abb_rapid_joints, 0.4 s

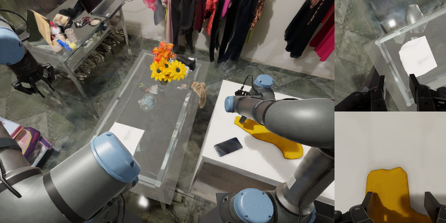R joints -90 -108 -120 -43 90 -59, 494 -440 98, 0 0 -100, 85 -53 0, 70. L joints -47 -75 -88 -107 90 -7, 357 457 504, -1 -1 -100, 76 -65 0, 36. Camera -95 -11 1031, 56 2 -83, 1 -100 -2
T_ROB_R: MoveAbsJ [-90.1,-107.7,-119.6,-42.9,90.3,-58.6], vmax, fine, tool0;
T_ROB_R: g_MoveTo 69.6;
T_ROB_L: MoveAbsJ [-46.9,-75.2,-87.9,-107.1,90.2,-7.5], vmax, fine, tool0;
T_ROB_L: g_MoveTo 35.9;

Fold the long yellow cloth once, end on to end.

T_ROB_R: MoveAbsJ [-90.0,-108.2,-119.6,-42.4,90.3,-58.5], vmax, fine, tool0;
T_ROB_R: g_MoveTo 69.8;
T_ROB_L: g_MoveTo 35.5;
